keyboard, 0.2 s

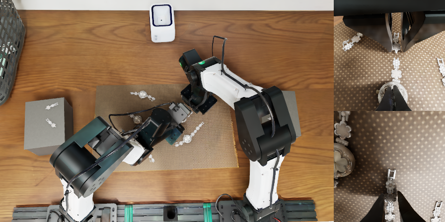R 125 883 352, 1 100 -2, 70 -2 -71, 11. L 73 881 311, 61 56 56, 68 0 -73, 1. Camera 903, 3 93 36, 100 -3 0

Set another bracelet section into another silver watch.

R> a2 f1 s1 x3
